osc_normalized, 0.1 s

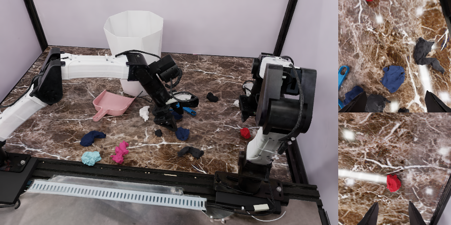R 224 -412 87, 16 3 -99, 16 -99 0, 42. L 199 -165 77, -7 -51 -86, -99 16 -2, 79. Camera -486 -221 767, 72 9 -69, 12 -99 0

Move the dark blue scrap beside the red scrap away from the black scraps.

[0.000, 0.000, 0.000, 0.000, 0.000, 0.000, 0.11, 0.002, -0.002, -0.001, -0.002, 0.006, 0.000, -0.66]
